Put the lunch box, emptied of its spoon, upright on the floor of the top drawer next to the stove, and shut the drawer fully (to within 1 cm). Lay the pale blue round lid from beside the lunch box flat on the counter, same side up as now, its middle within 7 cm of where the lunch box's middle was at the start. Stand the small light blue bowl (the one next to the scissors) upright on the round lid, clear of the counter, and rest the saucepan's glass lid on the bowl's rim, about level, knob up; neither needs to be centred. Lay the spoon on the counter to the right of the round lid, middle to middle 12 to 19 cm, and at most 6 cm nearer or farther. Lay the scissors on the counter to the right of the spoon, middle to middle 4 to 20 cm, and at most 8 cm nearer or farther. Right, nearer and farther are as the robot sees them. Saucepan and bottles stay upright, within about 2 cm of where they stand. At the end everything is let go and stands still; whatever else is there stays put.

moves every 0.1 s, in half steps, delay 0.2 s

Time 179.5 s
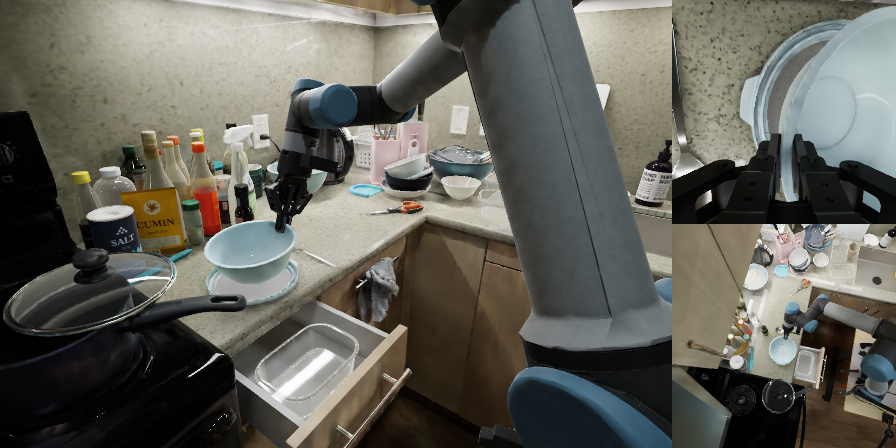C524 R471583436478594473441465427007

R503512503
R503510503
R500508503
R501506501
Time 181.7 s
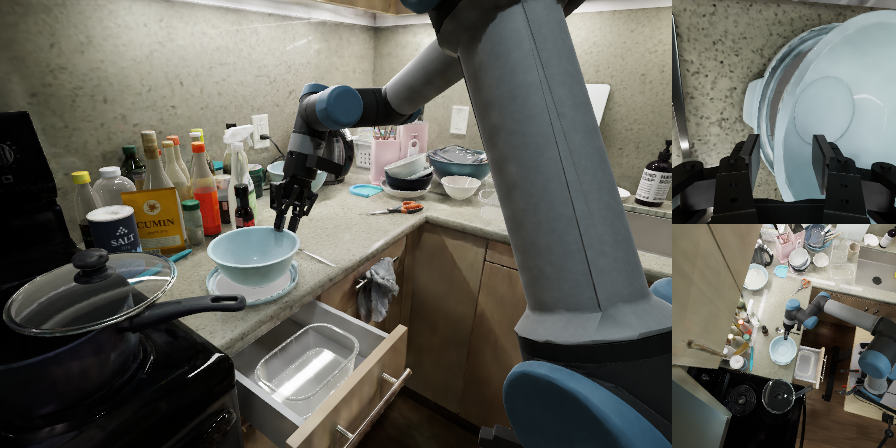C524 R472582437475592468443460429034

R459424439520486489530
R468440450516488490517
R483466474509494494509
R492482489
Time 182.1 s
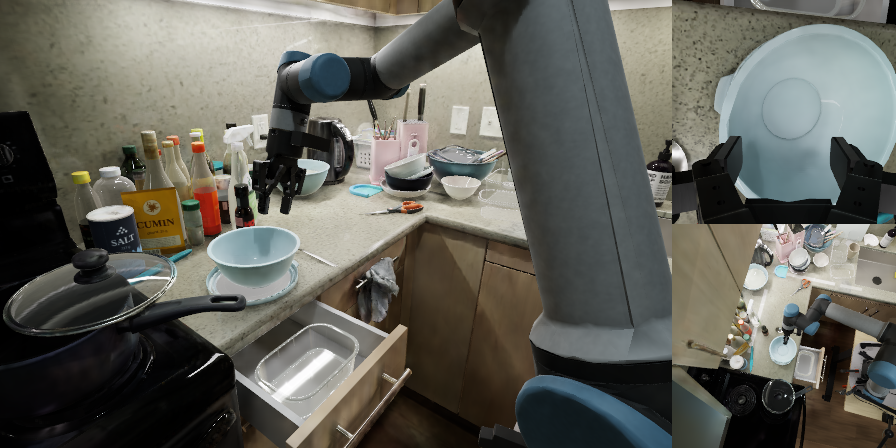C524 R468571431481595475445469422056

R499492499
R499492499
R499492499
R499496499
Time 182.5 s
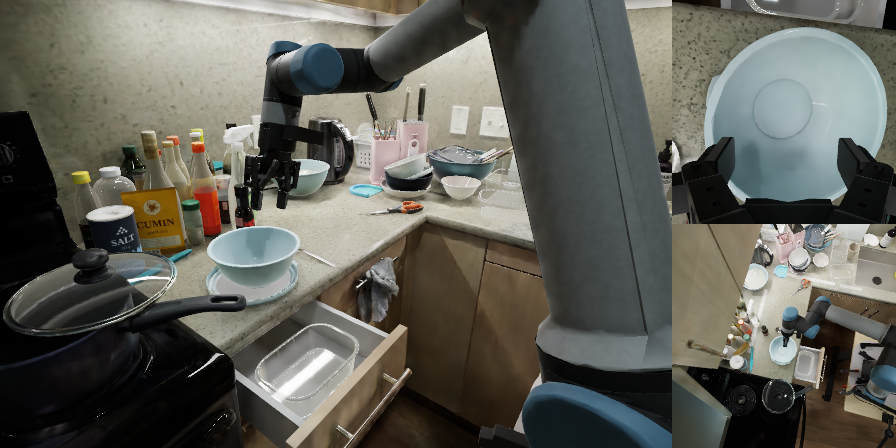C524 R466568428485596478446473420065

hold
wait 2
R484494487501498499500
R449484452504494496500
R403468402509490489500
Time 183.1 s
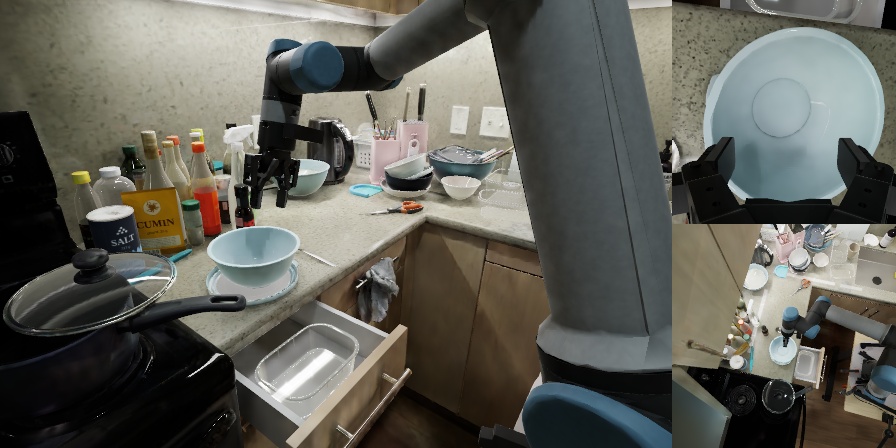C524 R465567427484596478447473420065

R363454351513488484500
R344442308517486483500
R345438279520484486500
R364438266523484489500
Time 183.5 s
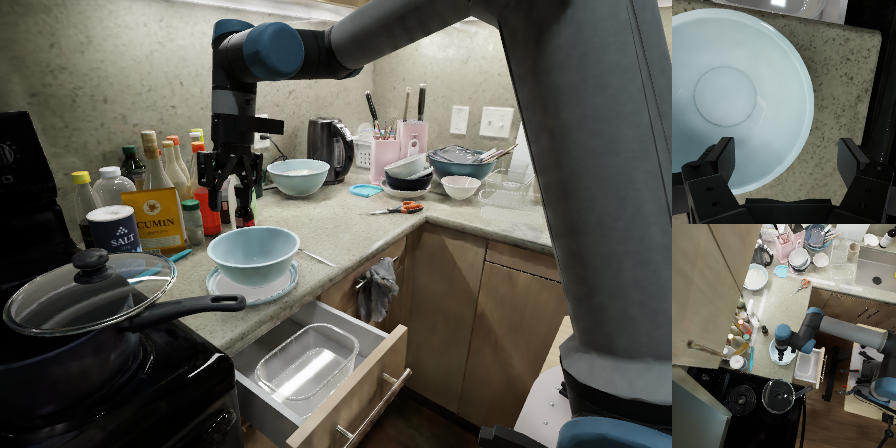C524 R447560408492598483450482415065

R389442278521486493500
R420454314518490496500
R452472378511494497500
R482492445
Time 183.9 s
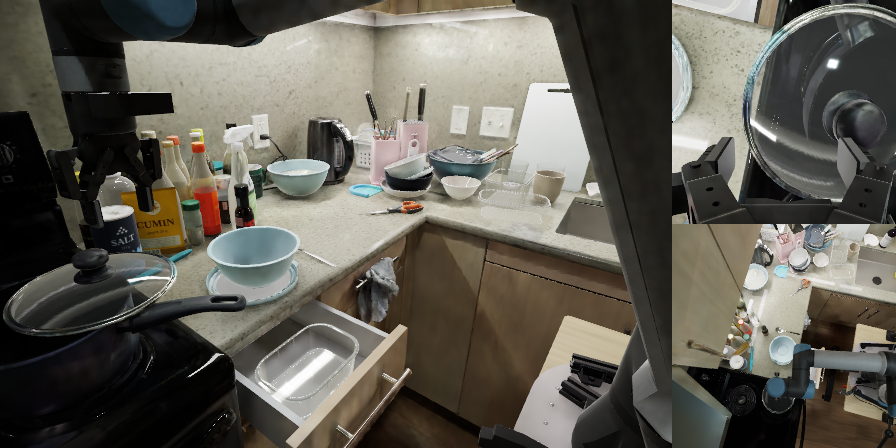C524 R424548367499600497458497409065

R496502487
R500506500
R499506501
R499506501
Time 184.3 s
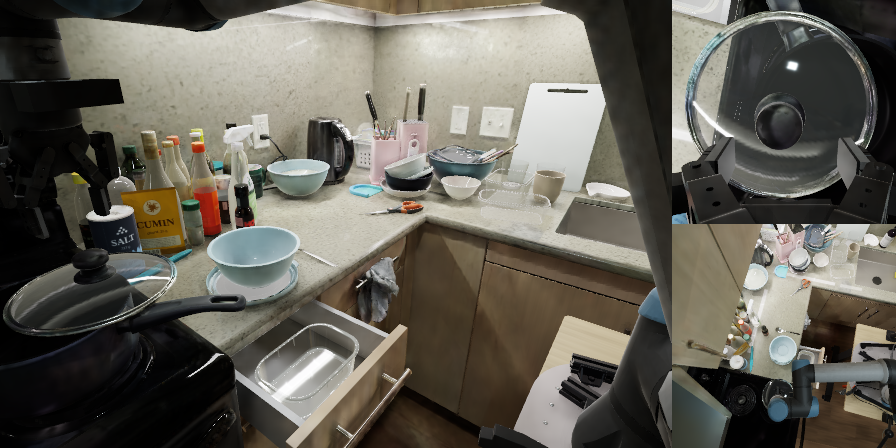C524 R420545356500600500459500409065

R499506501
R500504500
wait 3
R501508501
R501516504
R503524506
R503526506
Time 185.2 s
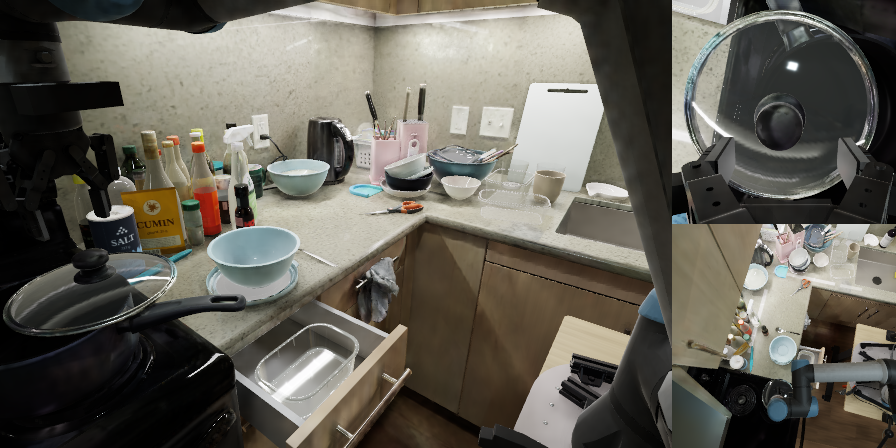C524 R420547356500600500459500409065

R503528503
R501528504
R500530503
R501530501
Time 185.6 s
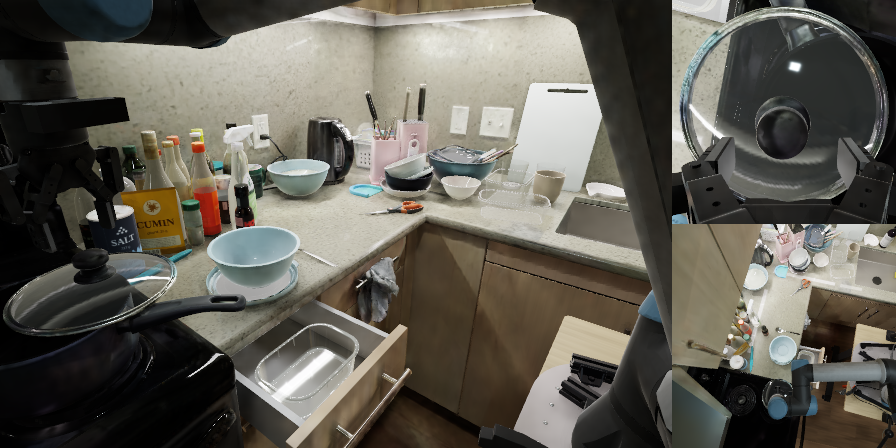C524 R420550357500600500459500409065

R501526501
R501524501
R501522501
R503522500
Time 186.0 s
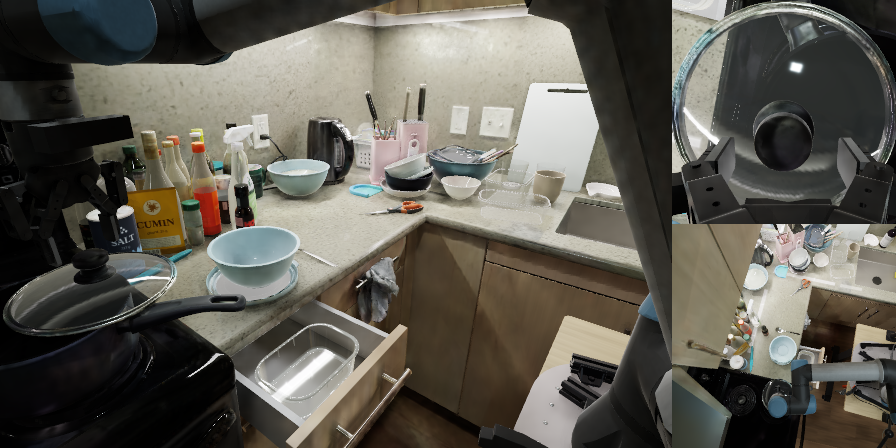C524 R420555357500600500459500409065

R501518501
R501516501
R500512500
R501508501
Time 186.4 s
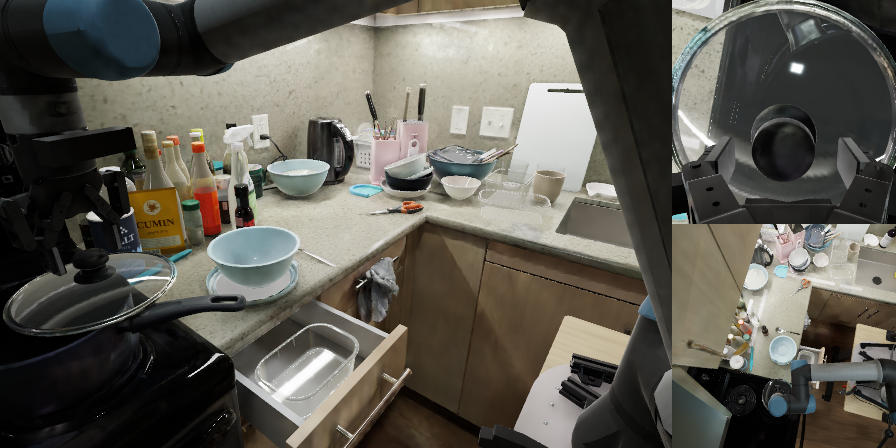C524 R420559357500600500459500409065

R501504501
hold
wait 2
R500502500500500500460
R500500500500500500460
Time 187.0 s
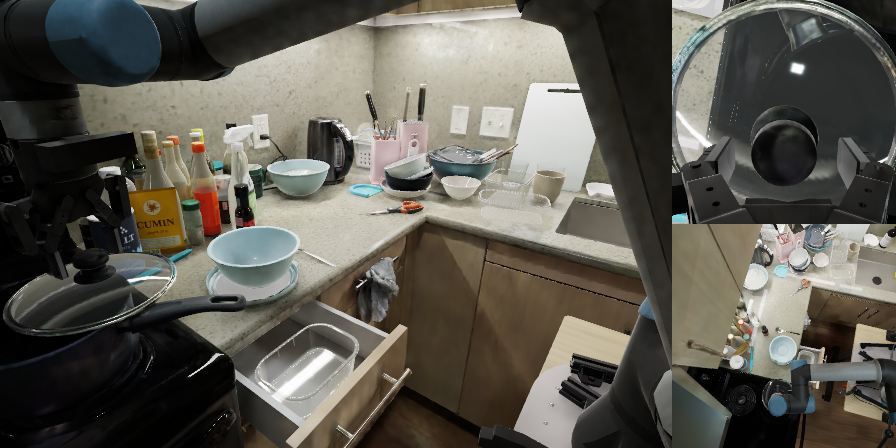C524 R420560357500600500459500409065

R500500500500500500460
R500500500500500500460
R500500500500500500467
R500500500500500500469
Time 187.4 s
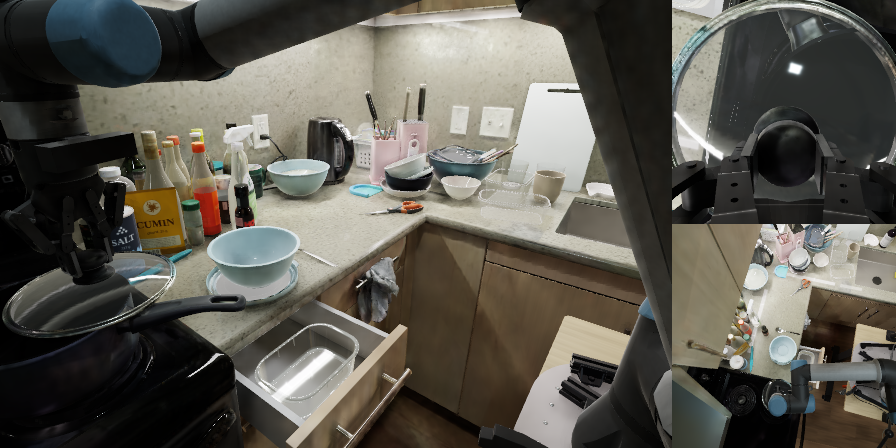C524 R420560357500600500459500409032

R500500500500500500469
R500500500500500500469
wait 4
R500488500
R501476501
R513448521500496500490
R525426543500494500490
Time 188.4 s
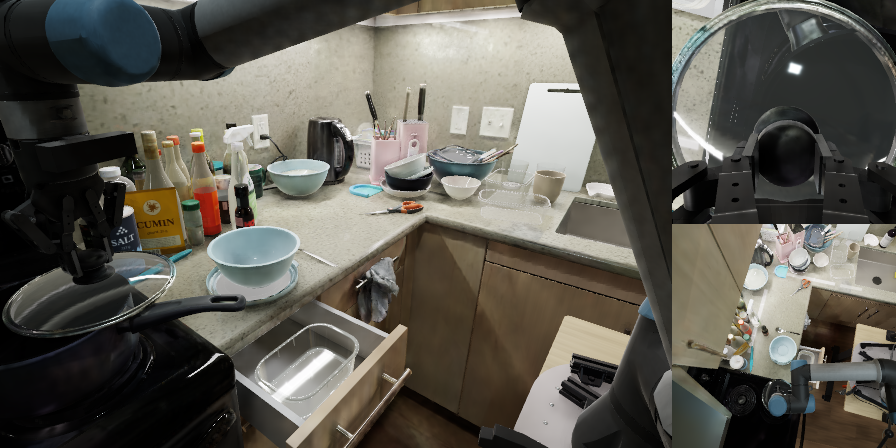C524 R420559357500600500459500409031

R538408569500490503490
R546404581500488503490
R541416572500488503490
R532430555501492501490
